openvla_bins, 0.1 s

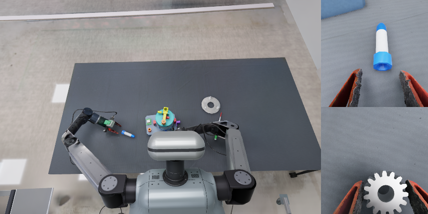R 8 255 1137, -46 44 77, -20 -90 39, 42. L -291 154 1197, 79 49 37, -36 86 -36, 42. Camera 1189, -2 -40 -92

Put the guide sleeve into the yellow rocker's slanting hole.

127 128 129 128 128 127 0 128 128 128 128 128 128 118
